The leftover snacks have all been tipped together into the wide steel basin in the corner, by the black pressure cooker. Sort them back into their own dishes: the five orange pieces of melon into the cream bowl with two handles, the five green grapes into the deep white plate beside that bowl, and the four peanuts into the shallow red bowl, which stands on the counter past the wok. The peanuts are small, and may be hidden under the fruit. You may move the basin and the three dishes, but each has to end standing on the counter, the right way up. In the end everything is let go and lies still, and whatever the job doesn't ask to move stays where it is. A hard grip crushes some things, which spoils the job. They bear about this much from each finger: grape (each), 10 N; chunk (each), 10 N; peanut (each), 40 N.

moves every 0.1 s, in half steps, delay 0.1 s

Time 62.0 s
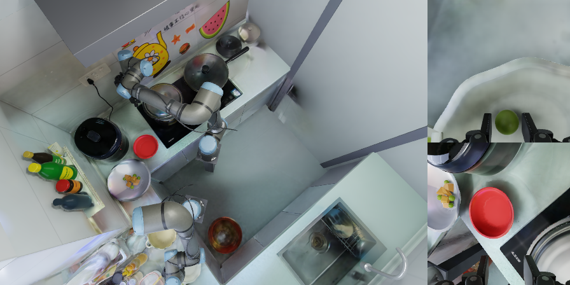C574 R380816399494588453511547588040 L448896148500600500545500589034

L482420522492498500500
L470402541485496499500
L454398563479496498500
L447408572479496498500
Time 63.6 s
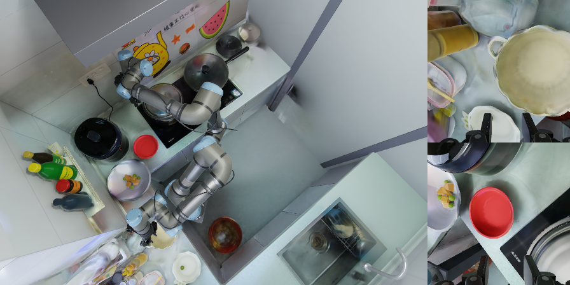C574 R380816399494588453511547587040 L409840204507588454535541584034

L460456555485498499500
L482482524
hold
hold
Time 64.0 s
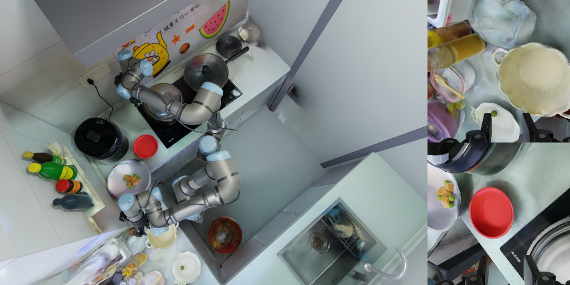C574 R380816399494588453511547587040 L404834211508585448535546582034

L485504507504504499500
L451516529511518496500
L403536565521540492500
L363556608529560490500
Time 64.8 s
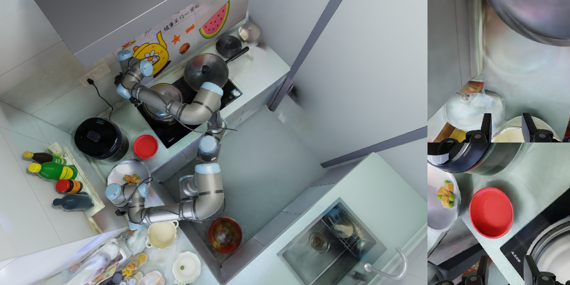C574 R380816399494588453511547587040 L368853249496597475582517554034

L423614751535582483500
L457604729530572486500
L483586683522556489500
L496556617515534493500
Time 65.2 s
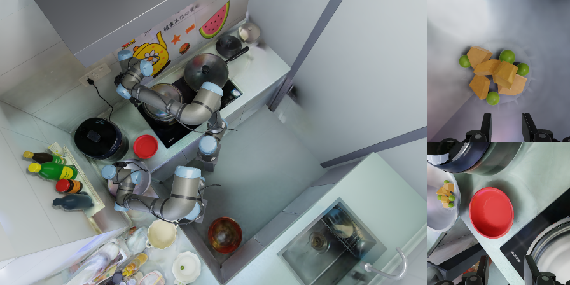C574 R380816399494588453511547587040 L358872291499600497599502512034

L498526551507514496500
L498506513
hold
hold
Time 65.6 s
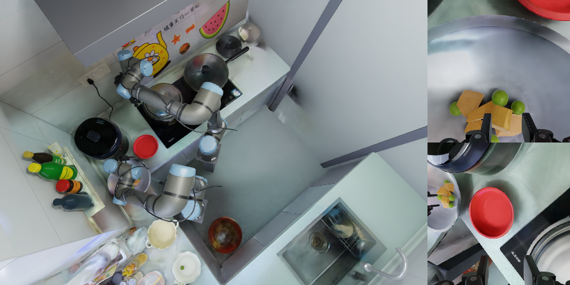C574 R380816399494588453511547587040 L357875298500600500600500505034

hold
L496526501
L488586502
L490638502
L496628501
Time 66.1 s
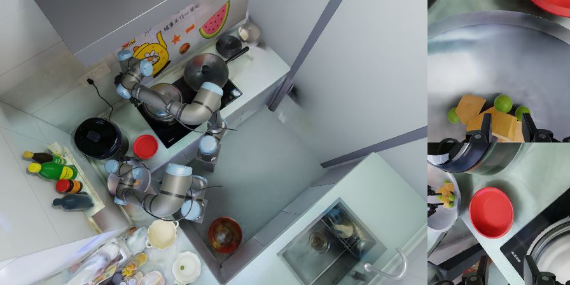C574 R380816399494588453511547587040 L356888298500600501600500505034

L502568500
L500518500
hold
hold
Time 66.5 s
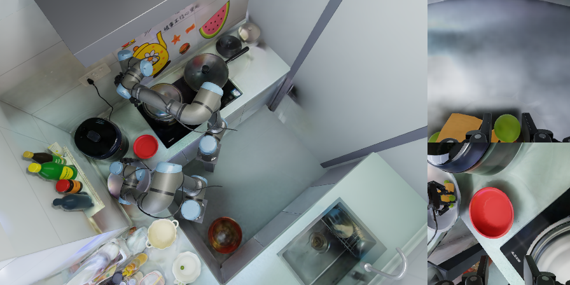C574 R380816399494588453511547587040 L356896298500600500600500505034

hold
L500500500500500500491
L500500500500500500491
L500500500500500500491
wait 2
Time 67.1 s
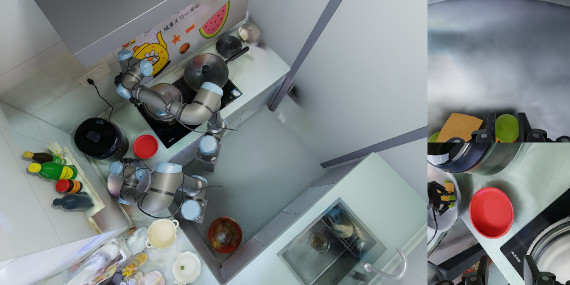C574 R380816399494588453511547587040 L356896298500600500600500505025

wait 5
L504478497
L505456495
L518422478509488504500
L529404461518476509500
L545400442527466511500
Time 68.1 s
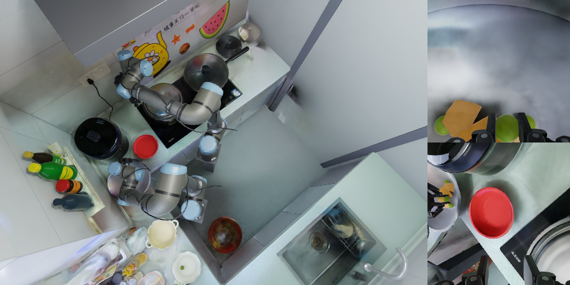C574 R380816399494588453511547587040 L359885295498600505599502512025

L552410434527468511500
L560422426527468511500
L562426424527468511500
L563430420527466511500
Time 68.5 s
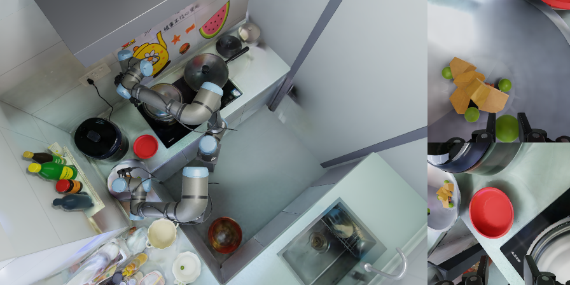C574 R380816399494588453511547587040 L369869282488597521594504533025

L563432420527466511500
L565434419527468513500
L565434419527468513500
L563432418527468513500
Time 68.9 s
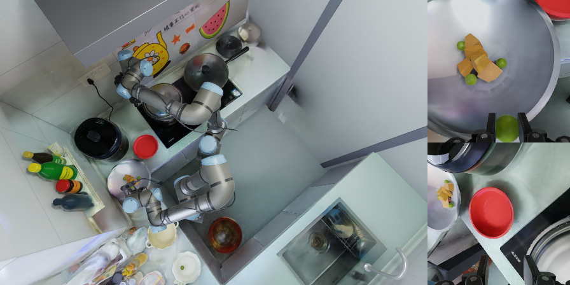C574 R380816399494588453511547587040 L381857266475591534585503553025

L563432418525466511500
L538456447516480507500
L514482479505492503500
hold
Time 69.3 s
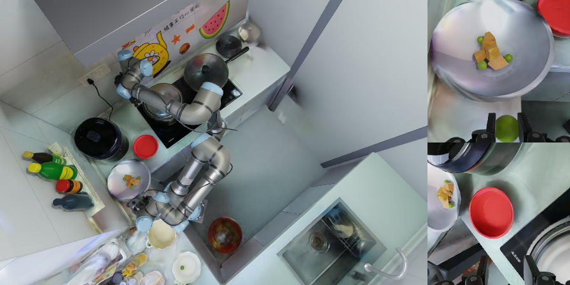C574 R380816399494588453511547587040 L389848256466585540576500565025

hold
hold
hold
L500504488498498500500
L496512452494494499500
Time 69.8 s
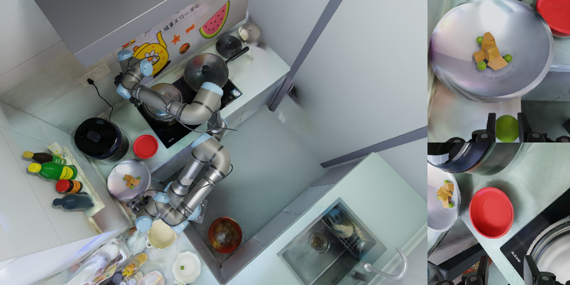C574 R380816399494588453511547587040 L389848256466585540576500565025

L494524399487490497500
L501536347480486492500
L519546306477482488500
L546552278474478483500
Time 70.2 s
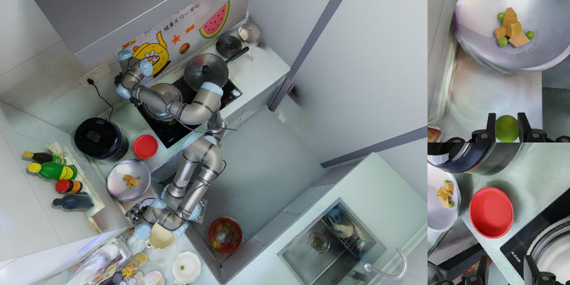C574 R380816399494588453511547587040 L389854231466590527571505571025

L580558265475476479500
L615560266476474474500
L649560283480474473500
L674558311484476471500
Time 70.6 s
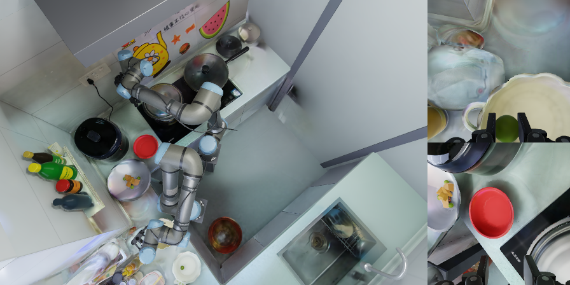C574 R380816399494588453511547587040 L408865188478597507559507580025

L687554345488478472500
L684548381494480473500
L665538417497482476500
L628528449500486482500
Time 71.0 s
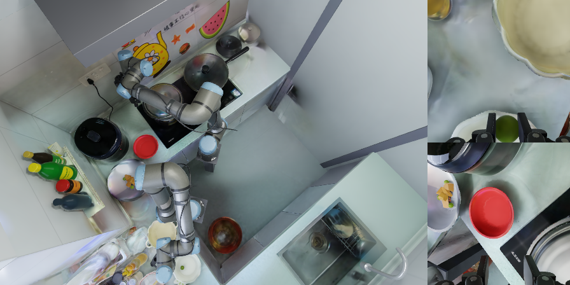C574 R380816399494588453511547587040 L442874164495600500549502587025

L582516473500492490500
L534510489
L507504496
L500502500
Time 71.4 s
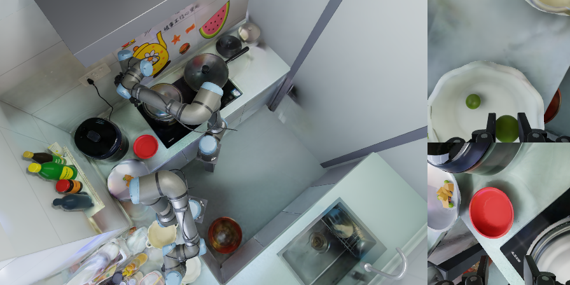C574 R380816399494588453511547587040 L452876160500600500546500589025

hold
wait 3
L501512496
L502542489
L503578485
